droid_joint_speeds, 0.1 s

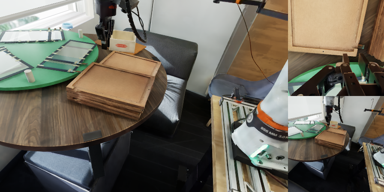R joints -6 19 0 -104 4 125 -19, 636 -54 108, 1 5 -100, -19 98 5, 24. Camera 295 485 391, 21 -74 -65, -93 -36 12

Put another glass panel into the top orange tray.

[0.20, 0.34, 0.05, 0.55, -0.06, -0.22, 0.17, 0.73]
